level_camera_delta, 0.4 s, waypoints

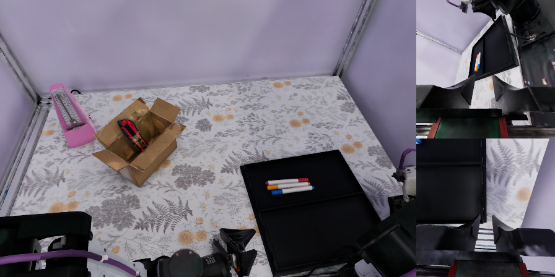R 447 670 266, -6 86 50, 98 -3 17, 32. L 87 621 213, 92 16 35, 12 75 -65, 44. Camera 718, -1 77 64, 100 1 0

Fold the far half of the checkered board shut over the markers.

R490518509502498504500 L500500500500500500499
